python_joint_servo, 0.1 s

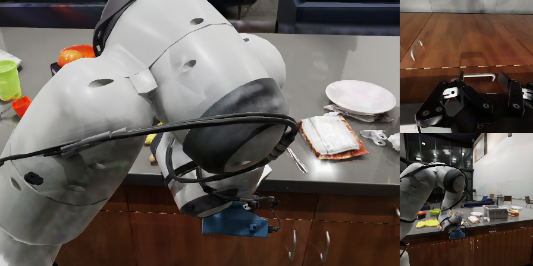R joints -53 34 47 -150 9 187 -62, 487 43 -57, 29 34 -89, -64 77 8, 70. Camera -80 -388 688, 61 54 -58, 67 -74 0
arm.servo_j([-0.924, 0.602, 0.825, -2.617, 0.156, 3.260, -1.074])
arm.gripper.move(0.070)

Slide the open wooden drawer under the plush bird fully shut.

arm.servo_j([-1.046, 0.551, 0.895, -2.701, 0.133, 3.240, -1.093])
arm.gripper.move(0.088)
